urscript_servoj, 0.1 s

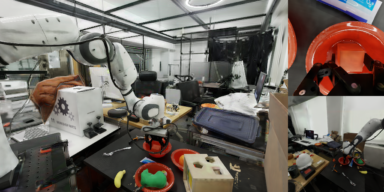R joints 2 72 0 -78 -1 149 -31, 669 22 29, -2 0 -100, -53 85 1, 66. Camera 164 -550 536, 58 79 -22, 80 -59 -2
servoj([0.0291, 1.2487, -0.0032, -1.3682, -0.0092, 2.6070, -0.5431])
rq_move(64)

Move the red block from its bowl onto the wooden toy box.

servoj([0.0265, 1.2315, -0.0012, -1.4096, -0.0085, 2.6505, -0.5457])
rq_move(180)
